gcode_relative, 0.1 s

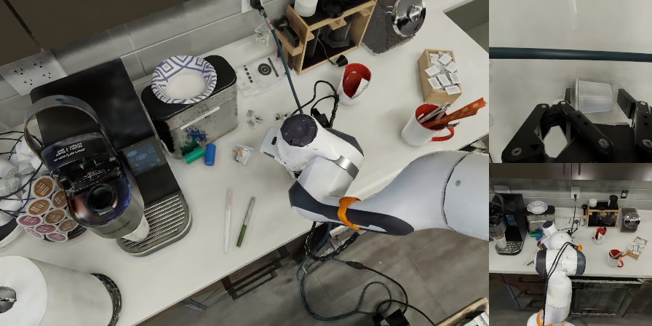R 631 34 28, 13 -22 -97, -98 12 -16, 66. Camera 334 342 902, 39 -19 -90, -43 -90 0

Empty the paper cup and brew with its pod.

G91 G1 X-0.4 Y0.4 Z-0.5 A0.0 B0.0 C0.0 S66.1
